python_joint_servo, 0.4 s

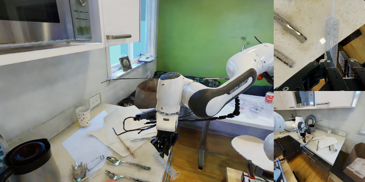R joints -99 49 106 -140 -51 113 -107, 447 13 71, 0 0 -100, -57 -82 0, 20. Camera 331 530 556, 40 -84 -36, -91 -42 0
arm.servo_j([-1.723, 0.850, 1.844, -2.440, -0.890, 1.968, -1.867])
arm.gripper.move(0.020)

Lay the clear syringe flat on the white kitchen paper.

arm.servo_j([-1.749, 0.811, 1.859, -2.456, -0.861, 2.000, -1.876])
